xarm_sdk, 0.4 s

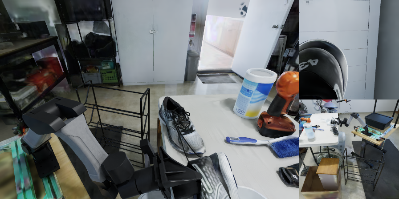R 267 -542 104, 76 -57 32, -24 21 95, 51. Camera 70 -602 448, 57 63 -53, 73 -68 -2
arm.set_servo_cartesian([267.2, -541.8, 104.5, 71.4, 1.3, 52.5])
arm.set_gripper_position(588)

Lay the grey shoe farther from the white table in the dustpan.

arm.set_servo_cartesian([281.3, -555.4, 92.6, 71.4, -0.8, 52.2])
arm.set_gripper_position(601)
